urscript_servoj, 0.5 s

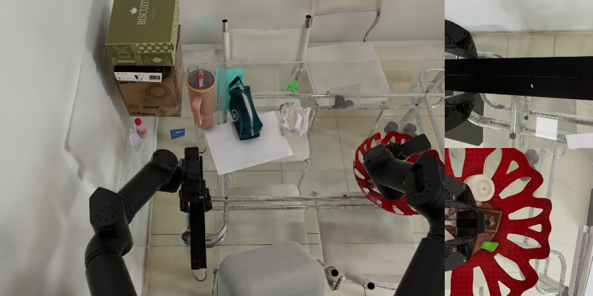R joints -108 -33 158 -78 162 -31 -42, 538 -522 111, 14 -56 -82, -97 -23 0, 37. L joints -68 29 -87 -56 151 55 67, 439 167 25, -15 -1 -99, 6 -100 0, 51. Camera 21 58 1300, 46 1 -89, 0 -100 -2
servoj([-1.8872, -0.5729, 2.7632, -1.3629, 2.8276, -0.5390, -0.7392]) # right
rq_move(153) # right
servoj([-1.1951, 0.4985, -1.5196, -0.9734, 2.6399, 0.9565, 1.1619]) # left
rq_move(116) # left

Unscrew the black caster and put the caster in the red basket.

servoj([-1.7641, -0.5197, 2.7584, -1.2492, 2.7672, -0.5241, -0.6799]) # right
rq_move(255) # right
servoj([-1.1892, 0.4808, -1.5259, -0.9426, 2.6250, 0.9670, 1.1427]) # left
rq_move(171) # left
